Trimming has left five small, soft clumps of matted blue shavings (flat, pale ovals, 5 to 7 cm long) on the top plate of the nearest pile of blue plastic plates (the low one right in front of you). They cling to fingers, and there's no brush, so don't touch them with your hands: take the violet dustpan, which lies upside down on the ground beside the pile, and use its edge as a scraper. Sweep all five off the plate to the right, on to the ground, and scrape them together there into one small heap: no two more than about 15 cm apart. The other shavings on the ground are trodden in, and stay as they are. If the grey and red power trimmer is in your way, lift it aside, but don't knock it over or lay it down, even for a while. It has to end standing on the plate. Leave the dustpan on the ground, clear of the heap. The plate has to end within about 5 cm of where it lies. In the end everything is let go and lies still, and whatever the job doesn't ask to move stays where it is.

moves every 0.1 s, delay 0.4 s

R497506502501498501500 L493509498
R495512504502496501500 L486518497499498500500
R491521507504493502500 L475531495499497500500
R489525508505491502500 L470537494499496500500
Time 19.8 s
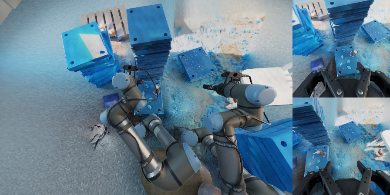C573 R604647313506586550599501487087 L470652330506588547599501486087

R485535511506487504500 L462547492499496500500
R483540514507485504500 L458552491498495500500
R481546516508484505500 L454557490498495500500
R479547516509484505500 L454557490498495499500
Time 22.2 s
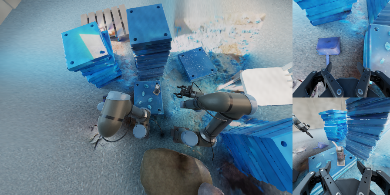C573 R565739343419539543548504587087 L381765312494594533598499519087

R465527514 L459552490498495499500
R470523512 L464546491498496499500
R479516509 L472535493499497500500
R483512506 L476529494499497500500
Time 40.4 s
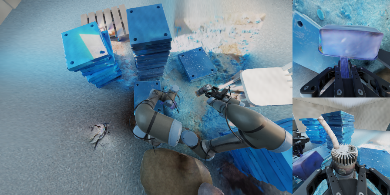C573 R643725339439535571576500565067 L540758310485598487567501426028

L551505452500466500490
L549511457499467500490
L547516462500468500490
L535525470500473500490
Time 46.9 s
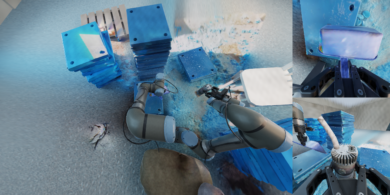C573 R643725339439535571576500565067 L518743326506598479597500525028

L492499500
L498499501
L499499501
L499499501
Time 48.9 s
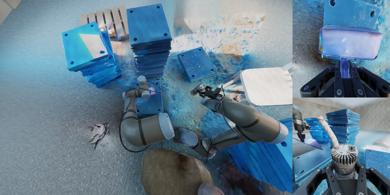C573 R623729343433534566570500571067 L478744324505598483597499525028

R435517510500492500490 L424507493
R435517509499493500490 L424507494503500500490
R435517509499493500490 L424506494
R435516509499493500490 L424506494503499500490
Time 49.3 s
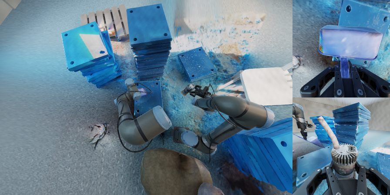C573 R600734347427534559563499578067 L450746322504599487597499525028

R436516509500492500490 L425507494503500501490
R436516510500492500490 L424508493503500501490
R436517510500493500490 L427518493504500501490
R435517510499493500490 L428527492506500501490
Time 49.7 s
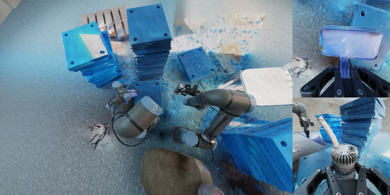C573 R579739350422534553556500583067 L425748320504599489597498525028

R435517510500493500490 L436548489509500502490
R436516510500493499490 L441560488511500502490
R437519510500494499490 L452574487513500502490
R438522511500494500490 L457578488514500502490
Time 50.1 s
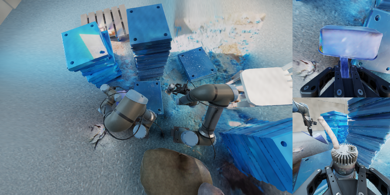C573 R552745354417534544547500588067 L395754317503600495597498526028

R447527512500496500490 L464577489513500503490
R456530512 L466573491512500502490
R470526509 L474555494509500502490
R478520507 L481541496507500501490
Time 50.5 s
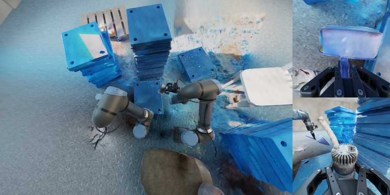C573 R529752358414534537539500592067 L375777313499599511597498525028

R490509504 L492519498503500501490
R496505502 L497509499
hold
hold
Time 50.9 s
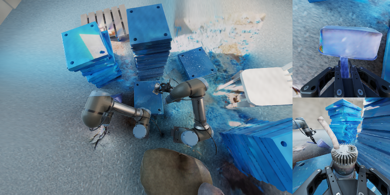C573 R516760361413534535537500593067 L364799311497597524597497525028

R500504500 L502509498503500500490
R500507500 L502518496506500501490
R500513500 L502535493513500502490
R500516500 L502545493516500504490
R500517500 L502544493516500503490
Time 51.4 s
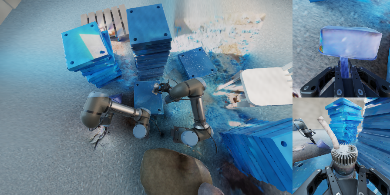C573 R515761362413534535537500593067 L363801311496597525597497525028

R500514500 L502536496513500503490
R500510500 L501526497510500502490
R500508500 L501522498509499502490
R500506501 L500517498508500501490
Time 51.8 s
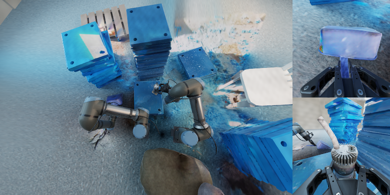C573 R515766362413534535538500593067 L364815308493590542597496525028

R500506500 L500516499508500501490
R500504500 L500510499505500501490
R500502500 L501505499
hold
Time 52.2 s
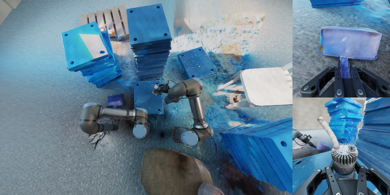C573 R515769362413534535538500593067 L364823308491585552597496524028

hold
hold
hold
R501500500500500500520 L501500500500500500526
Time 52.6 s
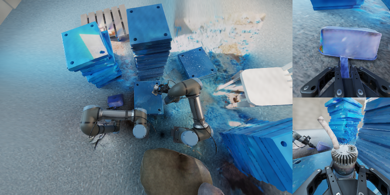C573 R515770362413534535538500593067 L364826307490582556597496524028

R501500499500500500520 L500499500500500500526
R502500499500500500520 L500498499500500500526
R502500499500500500514 L500498499500500500518
R510497496 L501490494500500500505
R517494493 L501483489
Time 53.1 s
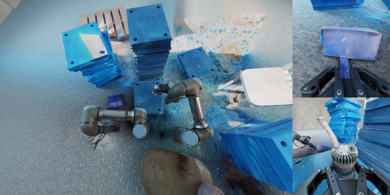C573 R515770362413534535538500593070 L364826307490582556597496524032

R531488488 L503467478500500500506
R539485485 L504457472500500501506
R547478481 L505445464500500501518
R549473481 L506442461500500501513
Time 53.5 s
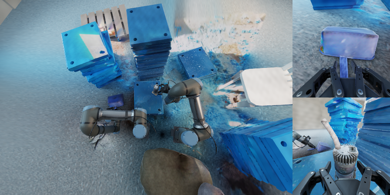C573 R517769361413534535538500593087 L365824306490582556597495524054

R547466481 L506443462500500500522
R545464483 L506447465500500500511
R534470486 L503460474500500500514
R525479490 L502471480
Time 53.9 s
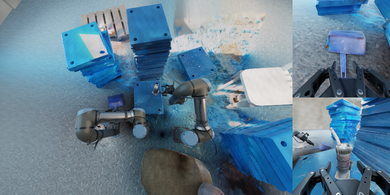C573 R533762354413534535538500593087 L367806293490582556597495524072

R511490495 L501487491
R505496498 L500494496
hold
hold
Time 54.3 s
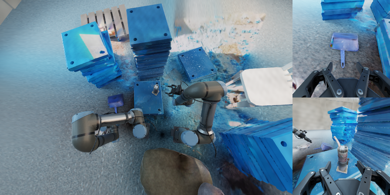C573 R546751349413534535538500593087 L369791283490582556597495525087

hold
hold
hold
hold
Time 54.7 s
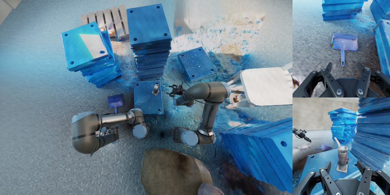C573 R548750349413534536538499593087 L369789282490582556597495525087

hold
hold
hold
hold
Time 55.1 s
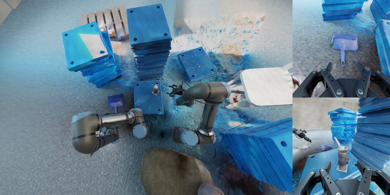C573 R548750349413534535538500593087 L369789282490582556597495525087

hold
hold
hold
hold
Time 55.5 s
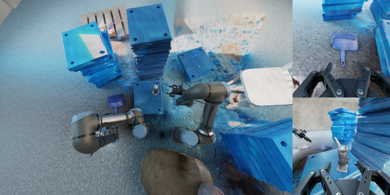C573 R548750349413534535538500593087 L369789282490582556597495525087

done
